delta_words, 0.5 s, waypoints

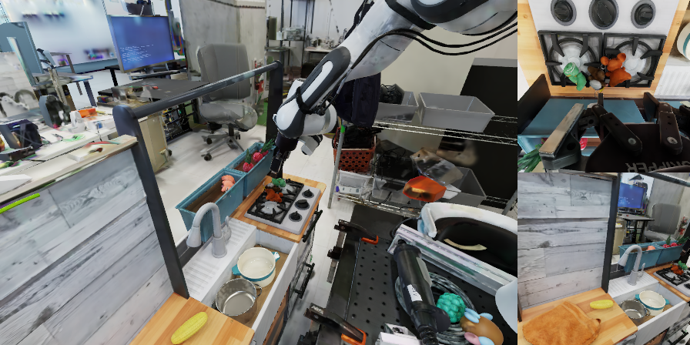R 67 486 815, -22 97 10, -40 1 -92, 64. Camera 644, 0 52 86, 100 0 0

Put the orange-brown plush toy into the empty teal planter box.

R right 5 down 7 away 4 tipnear 1 tipright 1
